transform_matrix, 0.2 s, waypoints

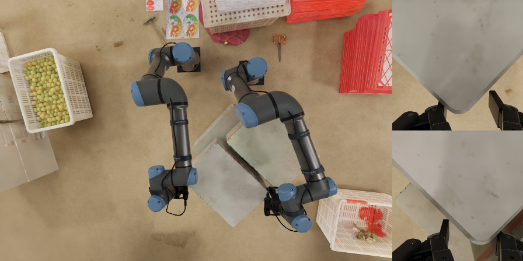R -664 -429 471, -6 23 -97, 97 25 0, 47. L -707 49 469, 7 -23 -97, -97 -24 -2, 50. Camera -242 -56 1617, -15 8 -99, 21 -97 -11
right matrix: -0.242 0.968 -0.061 -0.664 0.942 0.249 0.225 -0.429 0.234 -0.003 -0.972 0.471; gripper: 0.047
left matrix: 0.228 -0.971 0.073 -0.707 -0.945 -0.239 -0.226 0.049 0.236 -0.017 -0.972 0.469; gripper: 0.050

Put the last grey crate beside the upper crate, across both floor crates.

right matrix: -0.230 0.971 -0.060 -0.665 0.944 0.237 0.231 -0.434 0.238 -0.004 -0.971 0.467; gripper: 0.012
left matrix: 0.234 -0.970 0.069 -0.704 -0.941 -0.243 -0.237 0.036 0.247 -0.009 -0.969 0.465; gripper: 0.042
